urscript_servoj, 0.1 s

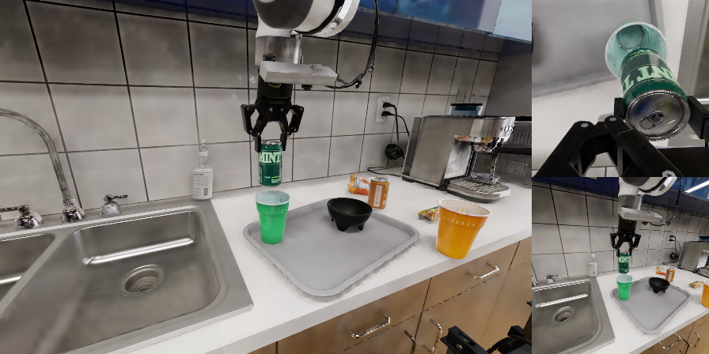R joints 9 9 13 -120 -7 138 21, 569 218 244, 17 2 -99, -6 100 0, 58. Camera 83 388 332, 91 -30 -30, -31 -95 0
servoj([0.1618, 0.1560, 0.2218, -2.1009, -0.1257, 2.4154, 0.3624])
rq_move(84)

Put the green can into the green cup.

servoj([0.1584, 0.1519, 0.2219, -2.1160, -0.1224, 2.4268, 0.3592])
rq_move(138)
